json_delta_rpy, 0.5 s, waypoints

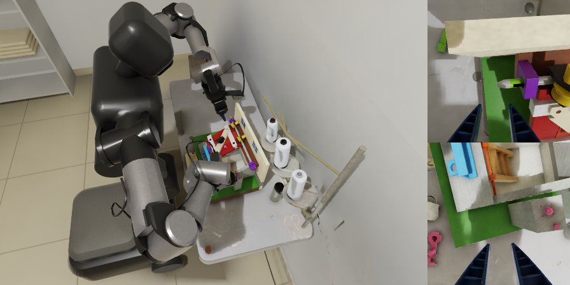R 269 -219 139, 27 26 -93, 96 -12 25, 25. L 351 123 166, 28 -7 -96, 0 -100 7, 30. Camera 115 -677 1085, 14 58 -80, 97 -23 0

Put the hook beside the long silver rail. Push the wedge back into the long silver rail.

{"right": {"position": {"x": -105.5, "y": -25.6, "z": -72.6}, "rotation": {"roll": 0.2, "pitch": 13.7, "yaw": -8.2}, "grip": 0.24}, "left": {"position": {"x": 36.1, "y": 97.3, "z": -105.6}, "rotation": {"roll": 1.6, "pitch": -31.2, "yaw": -11.1}, "grip": 0.30}}
